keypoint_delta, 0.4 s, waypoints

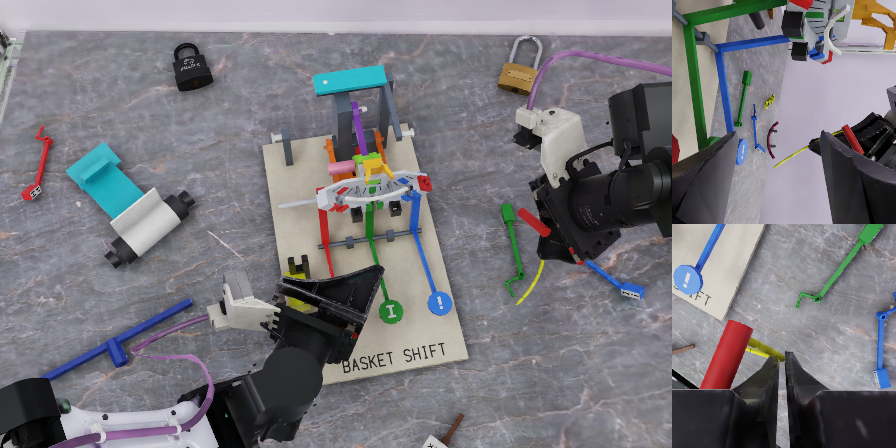R 236 705 302, -40 88 27, 76 16 63, 4. L 25 727 259, 35 21 92, 17 -97 15, 60. Camera 868, -1 91 42, 100 1 0

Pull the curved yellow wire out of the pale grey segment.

R543530483543524443537524436 L500500500500500500500500500
